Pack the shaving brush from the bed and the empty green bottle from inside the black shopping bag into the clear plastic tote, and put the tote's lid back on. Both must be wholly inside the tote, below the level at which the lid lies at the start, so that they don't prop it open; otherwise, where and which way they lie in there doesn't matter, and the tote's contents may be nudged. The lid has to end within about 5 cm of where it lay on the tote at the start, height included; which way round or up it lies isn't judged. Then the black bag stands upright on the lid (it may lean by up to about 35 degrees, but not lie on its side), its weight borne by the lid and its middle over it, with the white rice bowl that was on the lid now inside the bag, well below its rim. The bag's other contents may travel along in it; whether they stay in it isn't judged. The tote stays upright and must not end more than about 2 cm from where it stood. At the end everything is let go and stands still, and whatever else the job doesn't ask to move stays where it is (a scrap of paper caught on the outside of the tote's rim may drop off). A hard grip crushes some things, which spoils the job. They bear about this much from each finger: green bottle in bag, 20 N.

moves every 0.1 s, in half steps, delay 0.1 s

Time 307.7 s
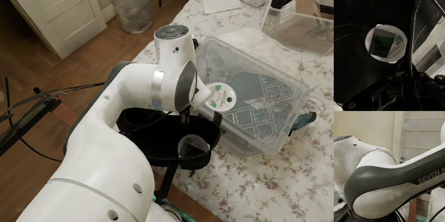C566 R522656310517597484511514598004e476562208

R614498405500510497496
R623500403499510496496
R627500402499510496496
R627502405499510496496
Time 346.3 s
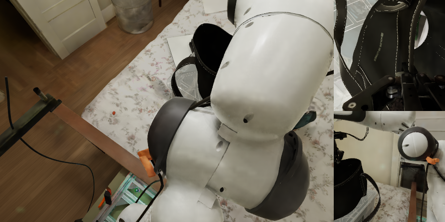C566 R583612349507598479461483409004e521570264

R494510508
R497510505
R498510504
R500508503
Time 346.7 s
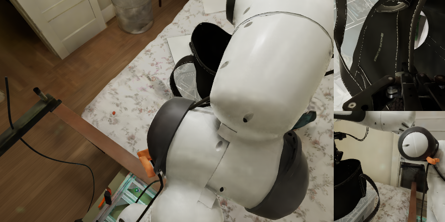C566 R582612349506598479461483409004e521570264

R500508503
R500508503
R500506503
R500506503
R500506503
R500506503
R500506503
R501506504
R501506504
R501506504
R501506504498498501536
R500506503498498501536
R503504503499498498533
R510498499499500498524
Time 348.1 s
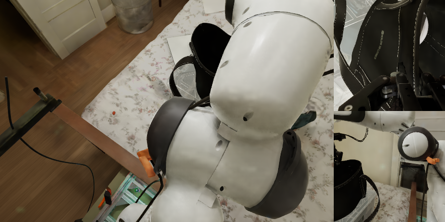C566 R581614350505598479462483409016e521570264

R513494497500500497515
R514490495500500497506
R514488495
R514488495
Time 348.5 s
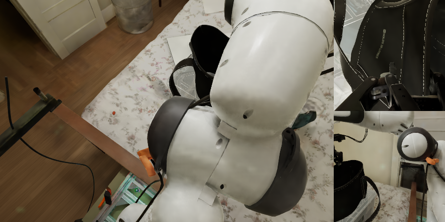C566 R581615350505598478462482409040e521571264

R512488495
R510490496
R507494496
R505498496
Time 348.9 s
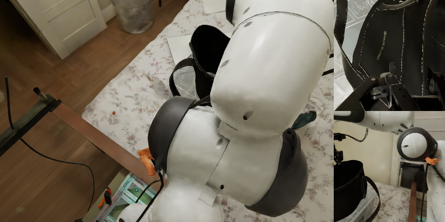C566 R582614350505598479461483409040e522571264

R502500496
R500476503
R498452507
R492424499499504498500
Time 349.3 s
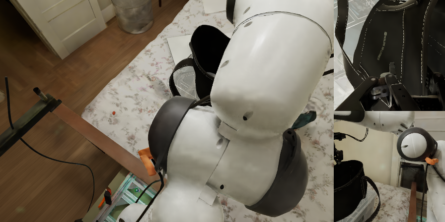C566 R582612350506598480461484409040e522571265

R486410493500510500500
R477416467501522502500
R471426446503534503500
R475456453501530504500
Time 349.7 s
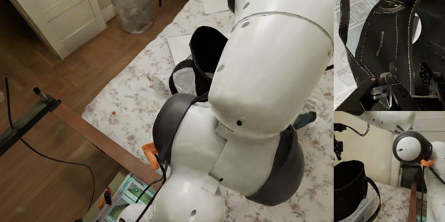C566 R581599348506598481456485411040e523573267

R475478466501520507500
R477494480501512507500
R479504489499508508500
R479506489498506507500
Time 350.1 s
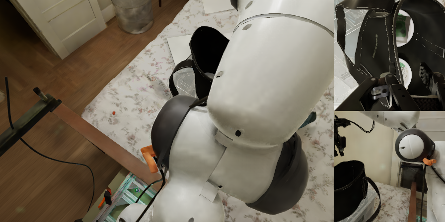C566 R580594344506598482449487415040e522572265

R481506490498506507500
R484506490498504507500
R488504492
R493502492
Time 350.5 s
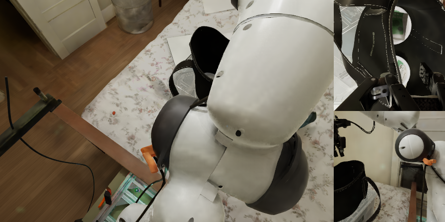C566 R578595344503598481448485416040e523572265

R496500495
R497498497
hold
hold
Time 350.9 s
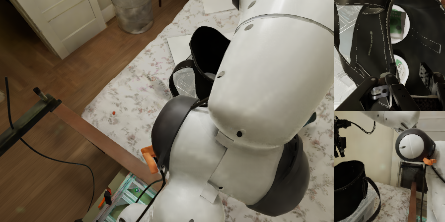C566 R578595343502598480447484416040e523571265

hold
hold
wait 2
R484502479502512499500
R470504454502524496500
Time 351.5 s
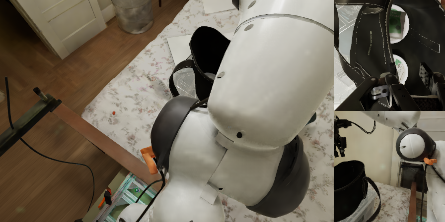C566 R577595343501598480447484417040e522570263

R446506414505544493500
R428508385508556491500
R410512358509566489500
R401518342511572488500
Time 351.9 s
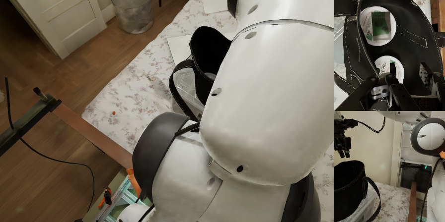C566 R571595333499598480430485431040e516564251

R397532335511574488500
R399546336511576488500
R405570346509578486500
R413590355511580485500
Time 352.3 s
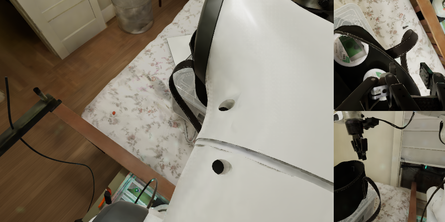C566 R557595310497598482408490462040e503557224

R430622378512578487500
R443644396511574488500
R461666422509566489500
R474676443509560489500
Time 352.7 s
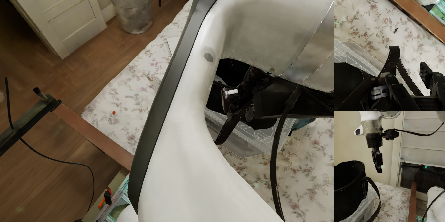C566 R545611291495599485400495500040e491561201

R483682459509556489500
R487680467509554492500
R489674470509552492500
R492668473509548492500
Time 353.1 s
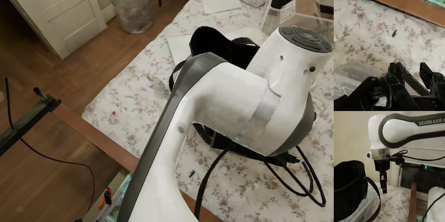C566 R541638284494599488404498529040e482566191

R496662477506544492500
R497658481506538492500e468506509
R499654487505532493500e484492527
R503650492503526495500
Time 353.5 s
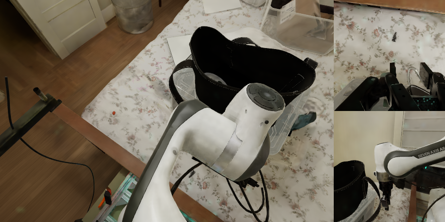C566 R539664280493599490413499550040e478568190

R507646496500520494500
R510644502499516498500
R511646506497512500500
R512648511496512501500
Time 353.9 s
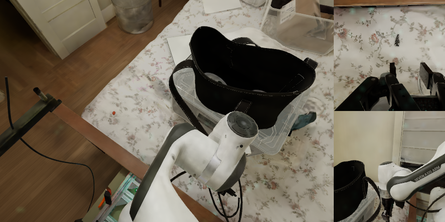C566 R538684277494599491419500559040e479566195

R512650511494510502500
R512652511493510504500
R512648514493508504500
R511646512493508504500
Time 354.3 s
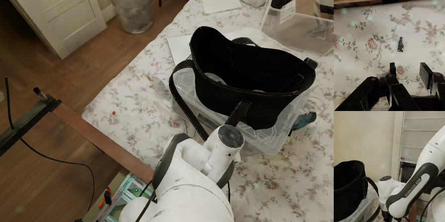C566 R538707276493599490424501565040e494558216

R509628513494506502500
R512610516494504502500
R517574522
R520544525
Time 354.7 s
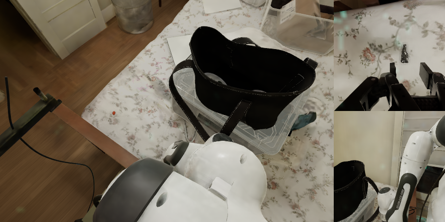C566 R536724274491599488428502569040e510559237

R521522527
R522508526502494499500
R523502523503494497500
R521502521503494497500
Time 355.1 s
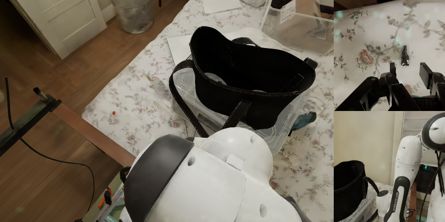C566 R536728275490599486428502570040e516561244

R517502517
R509504511
R505504506
R501504502
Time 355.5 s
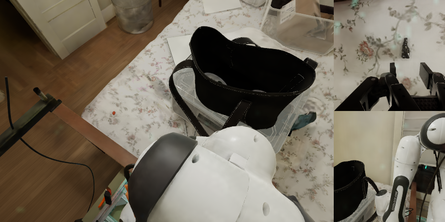C566 R539728278491599487427502568040e517561245

hold
hold
hold
hold
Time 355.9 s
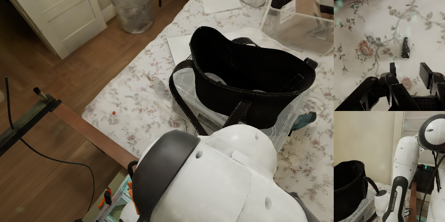C566 R539729278491599487427502568040e518562246

hold
R490516495
R484534490
R474552486
R466566479
R467564478
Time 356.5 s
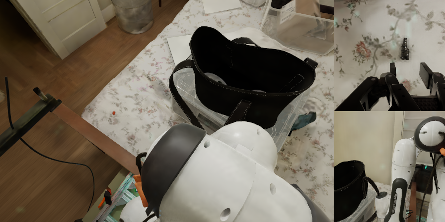C566 R537732278492599488427502568040e521564249

R473560481
R482548486
R489540491
R493530504
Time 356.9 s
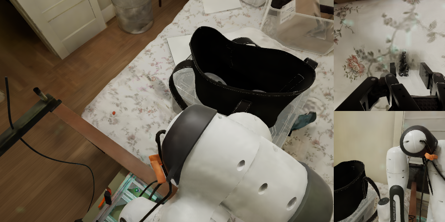C566 R533740275491599488427501568040e526569259

R492522512
R489514521
R487508525
R484504527
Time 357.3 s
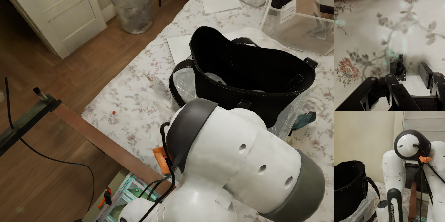C566 R532743277491599488427501568040e528572263

R480506531
R477506531
R477506531
R500500500500500500500
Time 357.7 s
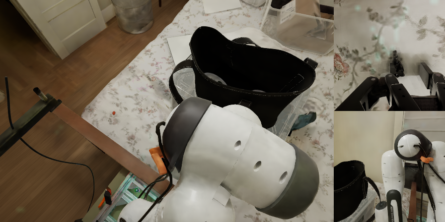C566 R531743280491599489426501568040e527572264

R500500500
R503500492
R503500492
R502500493
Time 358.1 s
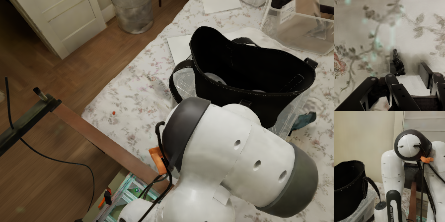C566 R530743281491599489427501568040e527572264

R502500493
R500498497503504503500
R497496503505508506500
R494496508505508506500
R491496514505508506500
R487496519504506505500
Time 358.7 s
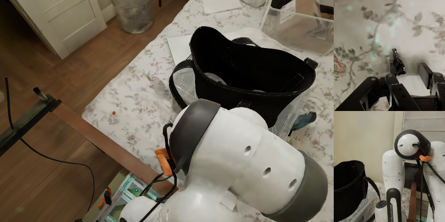C566 R531743281489599491429499571040e529572262

R486498523504506505500
R486498526504508505500
R487498527504510505500
R490500522503508503500
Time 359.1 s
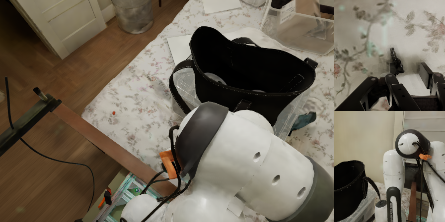C566 R529742283487599493431496572040e531572261

R492500515501506502500
R494502511
R494502511
R495502510
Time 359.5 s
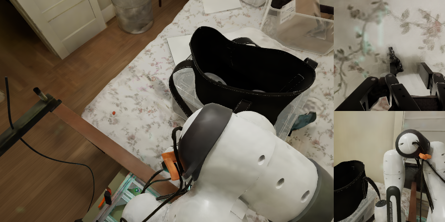C566 R529742284486599494432495574040e532572260

R495502510
R494502508
R497502505
hold
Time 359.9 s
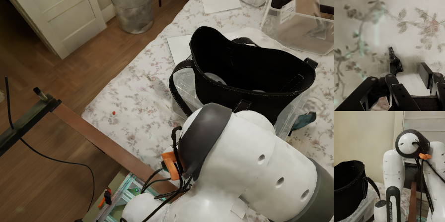C566 R528742285486599495433494574040e532573260

hold
hold
hold
R498480501
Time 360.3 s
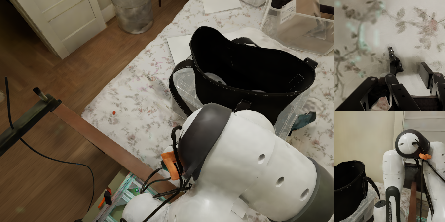C566 R528742286486599495434494575040e532573260

R498460501
R513428494
R530402479498500494500
R558378457495500488500
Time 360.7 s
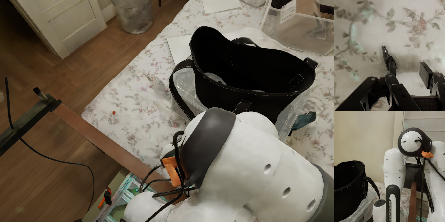C566 R526739289483599497435491575040e531570256

R578368431494498484500
R590370408491496481500e226432403
R597370399492496478500e215458415
R606376396493498477500
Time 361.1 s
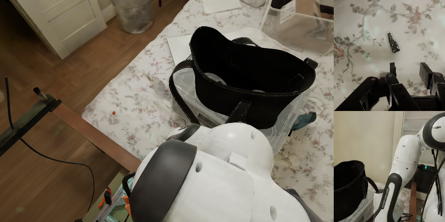C566 R534724287484599499438491578040e515561243

R609386397493500477500
R610400395494504481500
R609410397497506487500
R602420400496506490500
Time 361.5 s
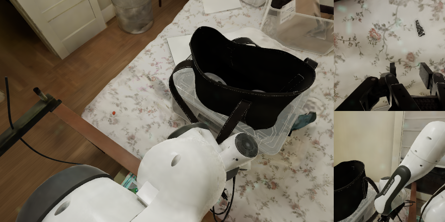C566 R550709277493600498439497579040e489559235

R593428405495504491500
R577438421496502493500
R565444435496502495500
R540458452
